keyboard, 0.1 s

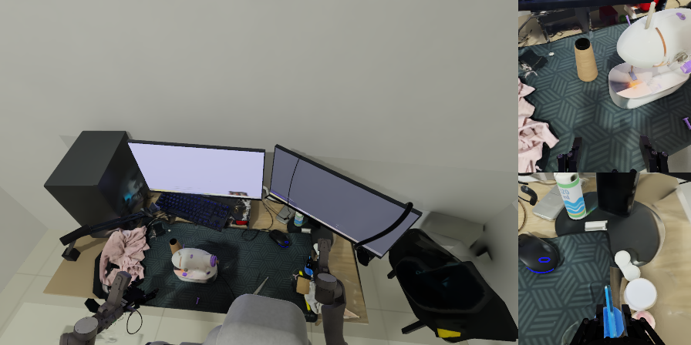R 283 1074 464, 8 71 69, 99 3 -15, 22. L -404 1043 336, 37 59 72, 90 -1 -44, 70. Camera 1168, 2 73 68, 100 -3 0

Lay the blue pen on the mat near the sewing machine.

R> a1 f6 s4 k2 e1 x1
